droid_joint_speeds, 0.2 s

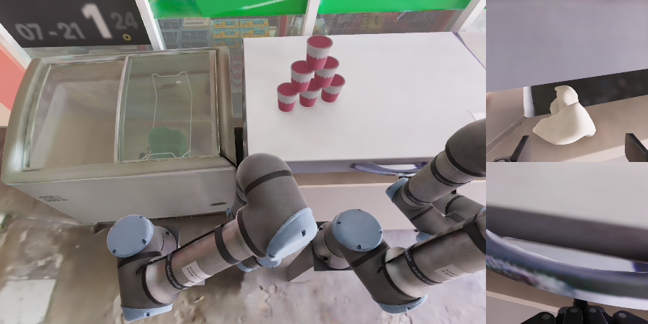R joints -151 -108 -152 8 137 -67, 224 -579 43, 74 18 -65, 23 -97 0, 0. L joints -162 -149 -130 62 141 -30, 230 -146 -18, 89 -24 -38, -26 -97 0, 87. Camera -180 -9 938, 48 1 -88, -2 -100 -2

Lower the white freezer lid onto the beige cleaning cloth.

[0.00, 0.00, 0.00, 0.00, 0.00, 0.00, 1.00, -0.03, 0.00, -0.01, -0.01, 0.02, -0.03, 0.00]
